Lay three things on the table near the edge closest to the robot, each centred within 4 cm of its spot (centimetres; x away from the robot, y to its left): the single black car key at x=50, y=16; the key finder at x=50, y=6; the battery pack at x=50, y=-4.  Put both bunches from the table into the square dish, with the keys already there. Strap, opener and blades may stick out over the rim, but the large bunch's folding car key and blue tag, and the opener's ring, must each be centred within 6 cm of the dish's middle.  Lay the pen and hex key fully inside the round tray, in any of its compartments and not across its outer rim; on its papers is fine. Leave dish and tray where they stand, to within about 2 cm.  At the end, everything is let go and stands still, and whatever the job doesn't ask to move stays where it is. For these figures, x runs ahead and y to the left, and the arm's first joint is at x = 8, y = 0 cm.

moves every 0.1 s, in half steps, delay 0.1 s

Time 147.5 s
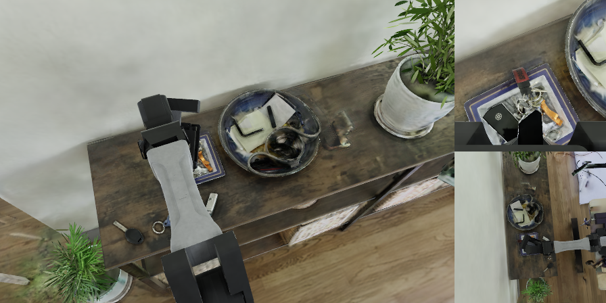C561 R471678342510585552599495489030

R490460510514498511490
R493468505512498510490
R493468503510498510490
R493458503510498510490
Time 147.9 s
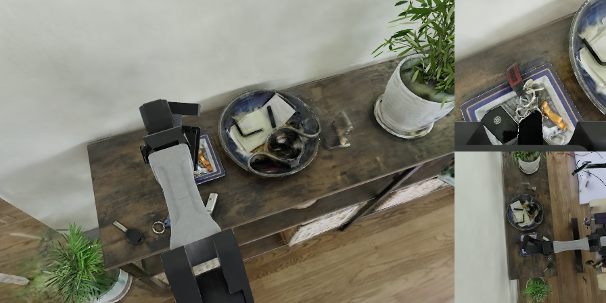C561 R470681343509584553599496489030

R493460503509498508490
R494468501509498508490
R494470499507498507490
R494472499507498507490
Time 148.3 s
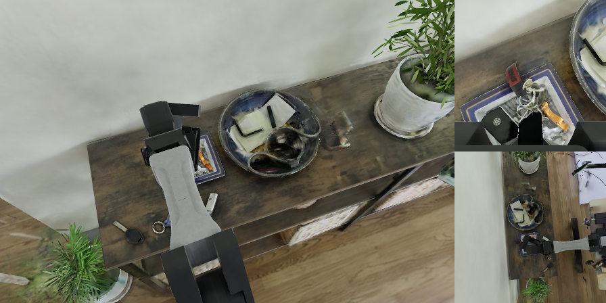C561 R470682343509583555599497489030

R494474497505498507490
R494474497505498507490
R497474495503498507490
R497472495503498507490
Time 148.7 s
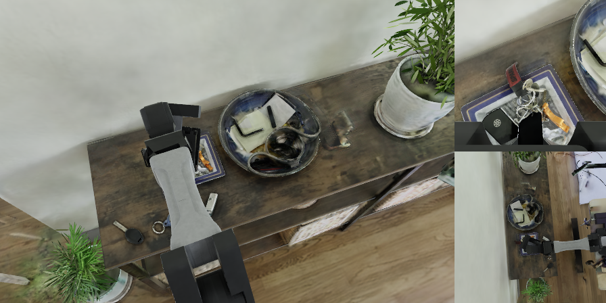C561 R470682343508583556599497489030

R497472495503498507490
R497472495503498507490
R497472495503498507490
R497474495503498507490
R498474498
